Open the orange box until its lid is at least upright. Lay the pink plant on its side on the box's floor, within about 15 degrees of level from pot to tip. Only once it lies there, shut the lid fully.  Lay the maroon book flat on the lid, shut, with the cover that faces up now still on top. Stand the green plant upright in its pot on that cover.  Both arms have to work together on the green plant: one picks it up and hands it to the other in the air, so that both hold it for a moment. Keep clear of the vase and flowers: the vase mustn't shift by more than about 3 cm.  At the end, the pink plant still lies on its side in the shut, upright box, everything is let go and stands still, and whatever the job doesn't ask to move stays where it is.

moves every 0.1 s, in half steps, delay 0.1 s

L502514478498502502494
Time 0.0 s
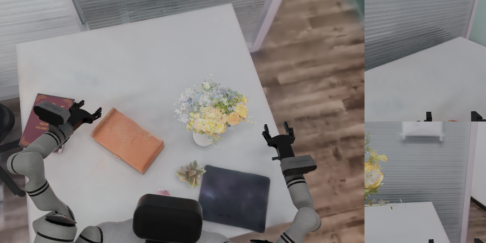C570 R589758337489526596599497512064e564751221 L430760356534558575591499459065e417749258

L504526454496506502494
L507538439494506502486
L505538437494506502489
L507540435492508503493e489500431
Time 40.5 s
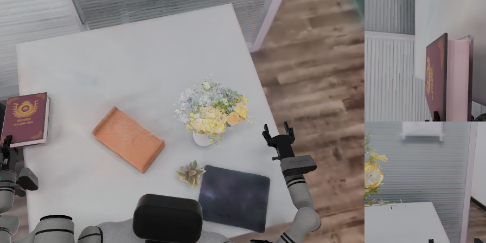C570 R589758337489526596599497512064e564751221 L350789335481527595504596474040e389729230

L542418499530508502461
L534428503524508502461
L514456501514504501461
L502474502508500501490
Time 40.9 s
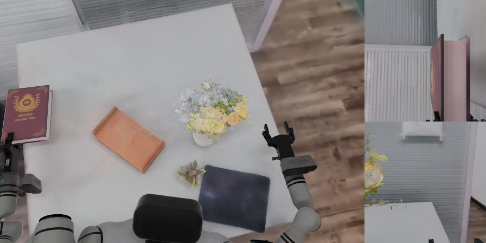C570 R589758337489526596599497512064e564751221 L357779334486514598502599486040e391729225

L496484502
L498484504
L498484504
L498482504
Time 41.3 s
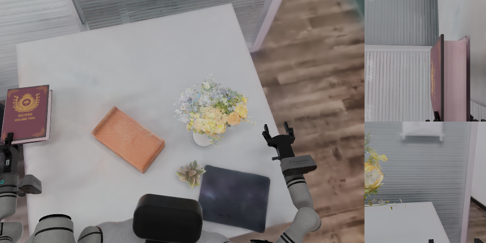C570 R589758337489526596599497512064e564751221 L357778334486513598501599487040e391729225

L500486504
L500490502
L500496500
L498498500
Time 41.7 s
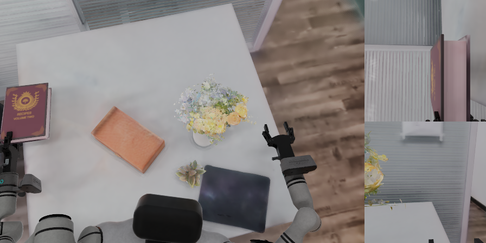C570 R589758337489526596599497512064e564751221 L357776335486511598501599489040e391729225

hold
hold
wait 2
L528498498502510500490
L554496494502518498490
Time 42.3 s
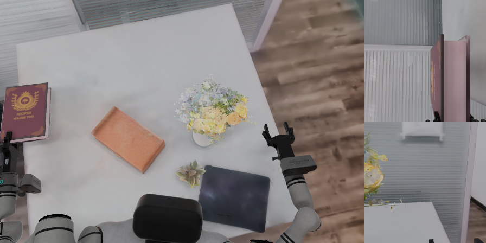C570 R589758337489526596599497512064e564751221 L358776334488510599502599490040e391729225

L574498492502524500490
L573498490504524500490
L573500488504524500490
L544500495502514500490
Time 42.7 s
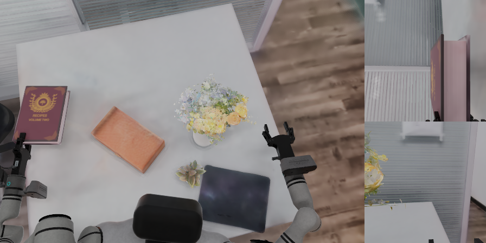C570 R589758337489526596599497512064e564751221 L372775333503508600501600492040e390728224

L546498494502516500490
L562500491502520500490
L580498492502524500490
L548500494502514500490
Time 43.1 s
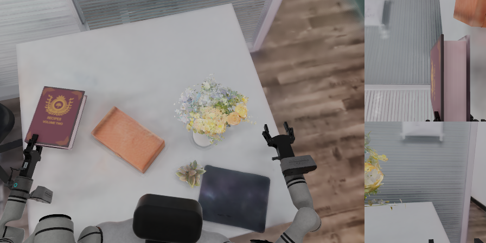C570 R589758337489526596599497512064e564751221 L385774332517506598500600494040e390728225

L548500494502514500490
L562504491502518500490e489494513
L581502490502524498490e489494517
L544496497502514498490
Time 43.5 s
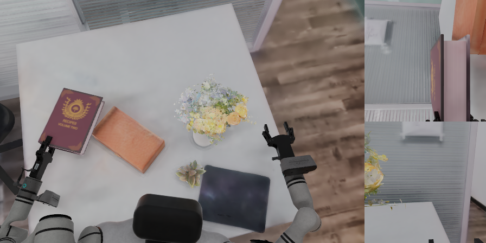C570 R589758337489526596599497512064e564751221 L395775330528505596500600495040e389727226

L544500497502512500490
L563506491502516500490
L581504490502520498490
L552500494502512498490
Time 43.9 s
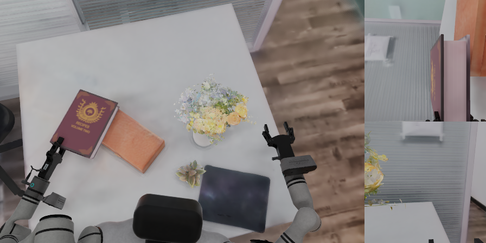C570 R589758337489526596599497512064e564751221 L408775329539503592500600497040e388728229

L548504494502510500490e495498514
L563508491502514500490e495500518
L579504490502518498490
L548500494502510498490
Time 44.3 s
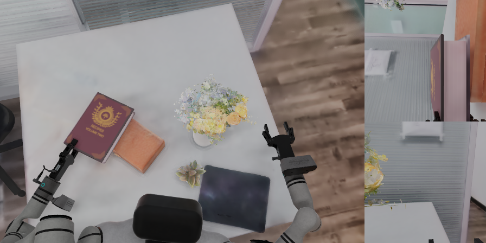C570 R589758337489526596599497512064e564751221 L419775327547501588500600499040e388728231

L550506492502512498490
L563510491502514500490
L581508488502518500490
L560528491500512498490e510520531
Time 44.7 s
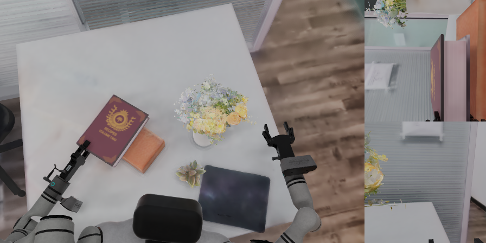C570 R589758337489526596599497512064e564751221 L431776326555499583500600501040e390731233

L540548495500508500490e522534544
L522540498
L514522501
L510512497500502498525
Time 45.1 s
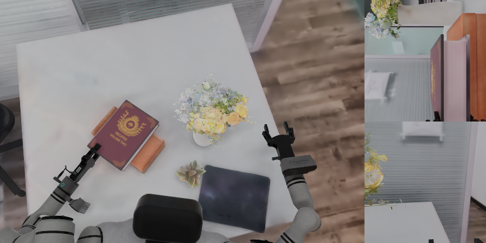C570 R589758337489526596599497512064e564751221 L434784326557500582500600501040e392735238

L510506497500502498525
L508504495500502498522
L506512496496500500506
L504514496
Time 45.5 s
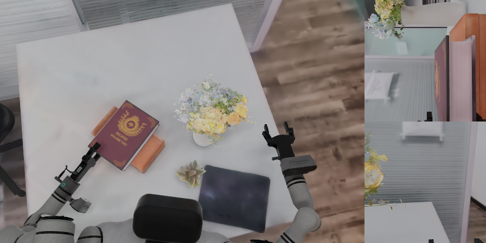C570 R589758337489526596599497512064e564751221 L436782326558496581503600503064e394736240

L502516496
L502512496
L490506479
L477504464
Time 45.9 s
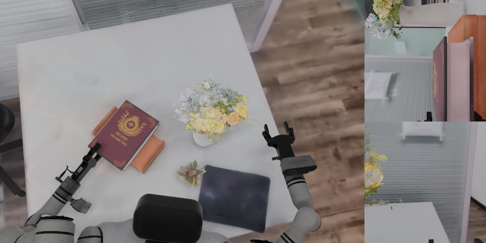C570 R589758337489526596599497512064e564751221 L435784325558498582502600501064e394736239

L473496460
L475488466
L480488471
L484490477
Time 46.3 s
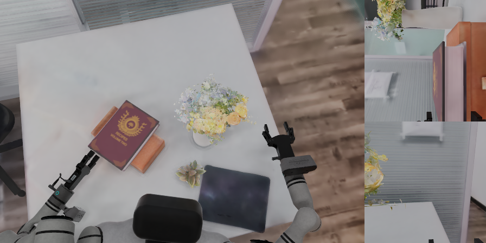C570 R589758337489526596599497512064e564751221 L430782317558499582501600501064e392734236

L491494485e490490501
L489486483e484482497
L482474481
L487484485
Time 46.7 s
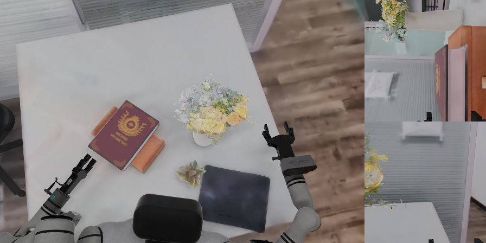C570 R589758337489526596599497512064e564751221 L428780314558499581502600501064e390732234

L495498492
hold
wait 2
R483514483498496500500 L508496495494506496500
R465526469496490498500 L515494491485510491500
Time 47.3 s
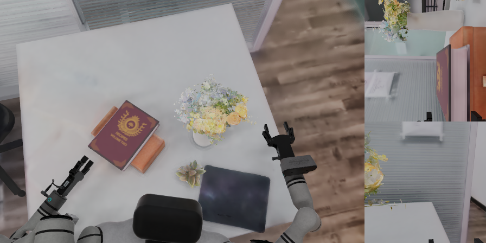C570 R588758336488526596599497513064e563751219 L428778312559499581503600499064e388728233

R457536459492488499500e498490452 L519494486479514490500
R454536455492488499500e504484446 L523492482477516488500
R473528464496492498500 L515494487483512491500
R473528466496492500500 L515494489481512491500
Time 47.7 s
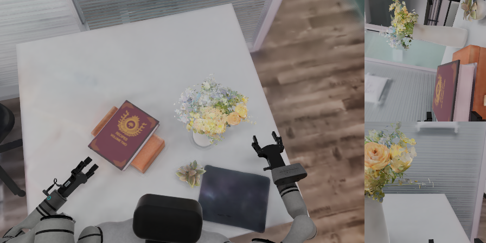C570 R580764329481530593598496521064e562749213 L431777309566504575510598486064e384723234

R461532461494488498500e503484460 L523492486477514488500
R465528467494490500500e513480457 L517492489483512491500
R475528464494492498500 L517494489483512491500
R465532459494490496500 L523492486477516488500
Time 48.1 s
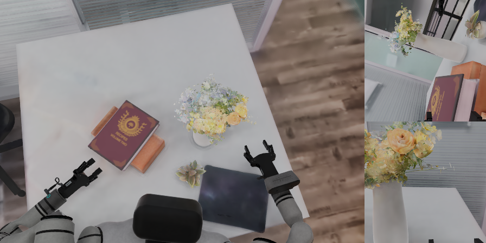C570 R573770322474533591596497529064e562747206 L435775307573508568517594471064e380718236

R467526466494492498500 L519492490483512491500
R467524468496492500500e507482467 L519492490483512491500
R461532461494488500500e509476463 L525492484477516488500
R475530466494492500500 L517492491485512491500
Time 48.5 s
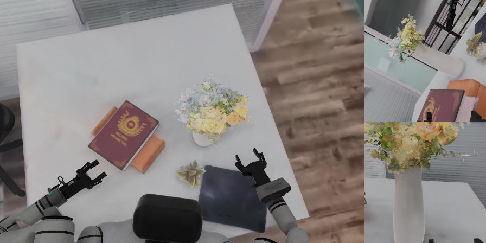C570 R565776315468537587593496536064e561744200 L440773304580511559522587455064e378714240

R471526468496492498500 L517492489483512491500
R459532461494490498500e498482472 L525492484477516486500
R467526468494492500500e506480473 L519492490485512491500
R475526468496494498500 L519492488485512491500
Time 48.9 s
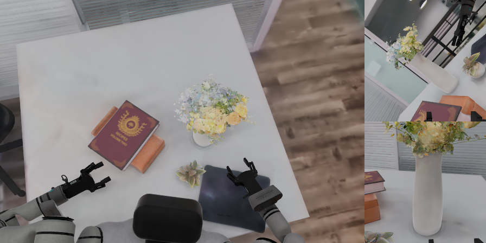C570 R557782307462541583590498543064e560741195 L445772301586512549524577440064e377712246

R465532461496492498500 L525492484477516486500
R469524468494494500500 L519492490485512489500
R472524470496494500500e505484482 L519492490485512489500
R461532463496490498500e504482480 L527492482477516486500
